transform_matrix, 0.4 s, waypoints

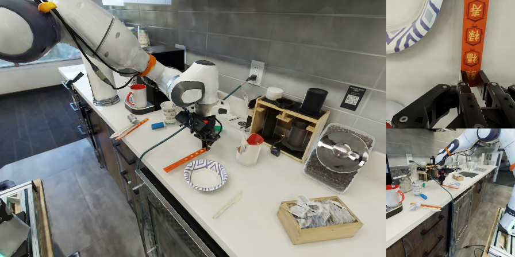R 694 -128 36, 8 -2 -100, -2 100 -2, 18. Camera 248 -580 519, 54 66 -53, 78 -63 2
matrix: -0.997 -0.021 0.078 0.694 -0.023 1.000 -0.016 -0.128 -0.077 -0.018 -0.997 0.036; gripper: 0.018

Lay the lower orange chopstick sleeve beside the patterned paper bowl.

matrix: -0.995 -0.037 0.093 0.703 -0.037 0.999 0.003 -0.127 -0.093 0.000 -0.996 0.021; gripper: 0.000
